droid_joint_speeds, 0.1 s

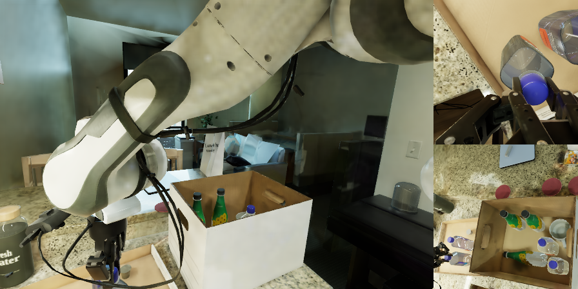R joints 72 35 -27 -103 21 134 150, 441 476 171, 0 0 -100, 90 -43 0, 30. Camera -7 479 549, 86 -48 -19, -48 -87 4

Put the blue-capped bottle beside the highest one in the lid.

[-0.01, -0.02, 0.00, 0.00, 0.00, -0.03, -0.03, 0.32]
